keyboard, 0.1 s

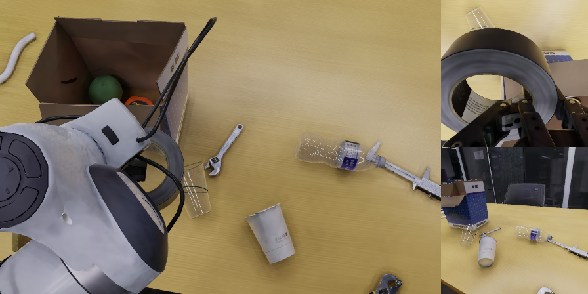R -167 626 197, -3 95 32, -99 -7 11, 27. Camera 989, 0 94 34, 100 0 0

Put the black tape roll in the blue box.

> a4 r7 w13 j1 x27
